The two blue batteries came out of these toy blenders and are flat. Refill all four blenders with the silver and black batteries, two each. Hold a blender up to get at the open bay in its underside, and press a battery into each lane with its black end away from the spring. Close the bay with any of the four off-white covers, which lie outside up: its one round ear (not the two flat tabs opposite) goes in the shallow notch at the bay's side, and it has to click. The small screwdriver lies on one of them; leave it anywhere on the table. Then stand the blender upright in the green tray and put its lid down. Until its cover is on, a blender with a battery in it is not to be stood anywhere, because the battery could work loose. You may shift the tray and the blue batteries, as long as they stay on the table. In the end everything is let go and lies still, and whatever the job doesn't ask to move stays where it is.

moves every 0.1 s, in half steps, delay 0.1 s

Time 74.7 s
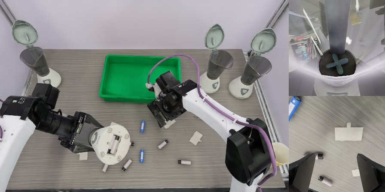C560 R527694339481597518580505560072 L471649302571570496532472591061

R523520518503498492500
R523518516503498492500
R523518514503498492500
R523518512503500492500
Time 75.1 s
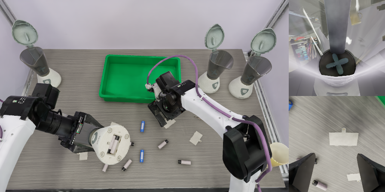C560 R528697341483597518578503563072 L471649302571570496532472591061

R521516512502500494500
R522512508
R522510504498502494500
R520508499498504494500
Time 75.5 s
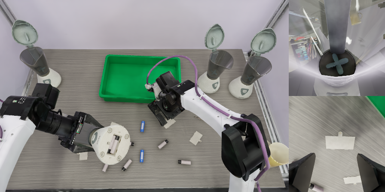C560 R529698342483597519577501564072 L471649302571570496532472591061

R520508497498504494500
R518506497498504496500
R518504497498504496500
R516504497498504496500
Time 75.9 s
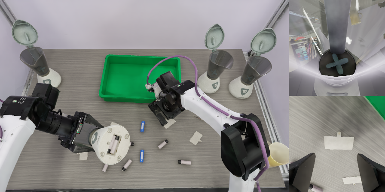C560 R529698342483597519577501564072 L471649302571570496532472591061

R514504495
R511504493
R507504490
R505504490
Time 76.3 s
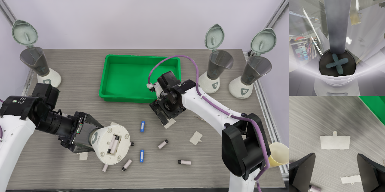C560 R531699343485597519578500563072 L471649302571570496532472591061

R502500494
R500498496
R500496498
hold
R498510500
R496522502
R494530504
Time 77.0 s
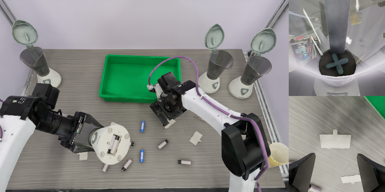C560 R531700342486597518578500563072 L471649302571570496532472591061

R489532509
R487532513
R487534513
R489530509
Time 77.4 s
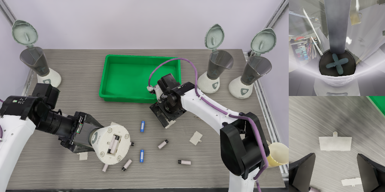C560 R531703342486597518578500563072 L471649302571570496532472591061

R491524509
R491518507
R491516507
R492516505
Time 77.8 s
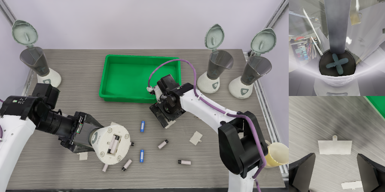C560 R531704342485597519578500563072 L471649302571570496532472591061

R494516506
R496516506
R496516504
R496514504
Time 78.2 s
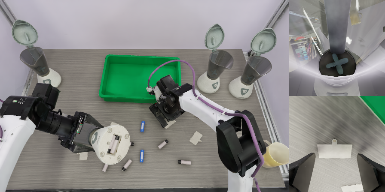C560 R530706343485597518578500562072 L471649302571570496532472591061

R496510504
R498508504
R498504502
hold
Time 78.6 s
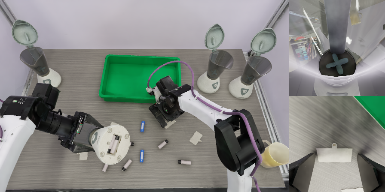C560 R530707343485597519578500562072 L471649302571570496532472591061

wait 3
R498502502500500500460
R498502502500500500460
R498502500500500500460
R498502498498498500460
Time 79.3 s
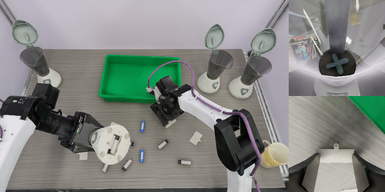C560 R530707344486597520579499562056 L471649302571570496532472591061

R498502498498498502460
R498502496498498502460
R498494498
R498486498
R498466498
R498446498
R491426491502496502490
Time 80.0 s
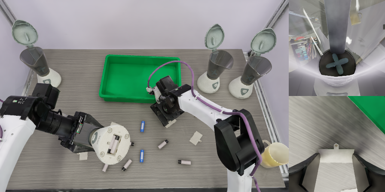C560 R531707343487597518579499562056 L471649302571570496532472591061

R481410489506492504490
R464386469515484511490
R445358450523476516490
R451368460525480516490
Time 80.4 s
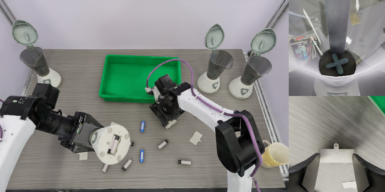C560 R527700341485597519576499565056 L471649302571570496532472591061

R453370449525476518490
R462390437523476516490
R463396421523472516490
R454382413529470520490
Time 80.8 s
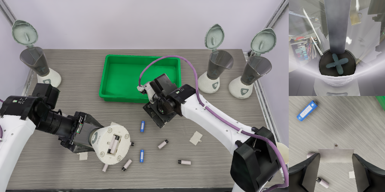C560 R520685333475593528569497573056 L471649302571570496532472591061

R452368416534470524490
R455368423538472527490
R459374423538474527490
R465382423538476527490
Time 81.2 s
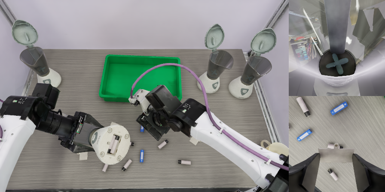C560 R512669319460585535557493582056 L471649302572570496532472591061

R469384422538478529490
R473384422540480531490
R475382424540480533490
R473380426540480535490
